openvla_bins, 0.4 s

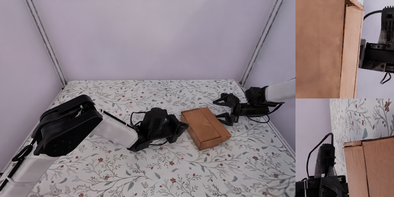R 303 55 698, -96 7 26, 21 77 60, 95. L 162 115 661, 87 -8 49, 22 -83 -52, 0. Camera 578, -2 -77 -64

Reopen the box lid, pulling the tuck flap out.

128 128 128 128 128 128 255 128 129 128 128 128 128 0
